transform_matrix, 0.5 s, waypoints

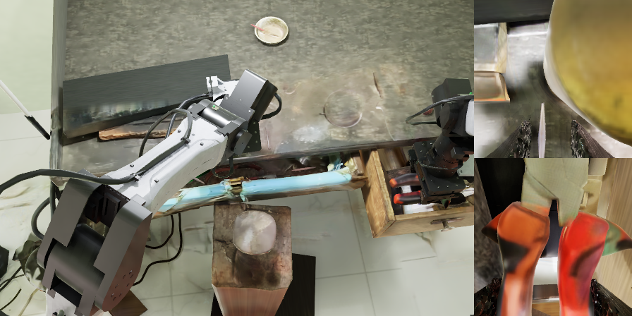R 320 -351 -53, -10 5 -99, -99 -1 10, 58. L 442 8 15, 45 -3 -89, 0 -100 3, 30. Camera 25 30 836, 41 -3 -91, -11 -99 -1
right matrix: 0.003 -0.995 -0.101 0.320 -0.999 -0.008 0.047 -0.351 -0.048 0.101 -0.994 -0.053; gripper: 0.058
left matrix: 0.892 -0.003 0.453 0.442 0.010 -1.000 -0.026 0.008 0.453 0.028 -0.891 0.015; gripper: 0.030

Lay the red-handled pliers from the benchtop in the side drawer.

right matrix: 0.010 -0.992 -0.128 0.313 -0.999 -0.016 0.046 -0.352 -0.048 0.127 -0.991 -0.057; gripper: 0.016
left matrix: 0.910 -0.011 0.414 0.435 -0.009 -1.000 -0.007 0.012 0.414 0.002 -0.910 0.010; gripper: 0.031
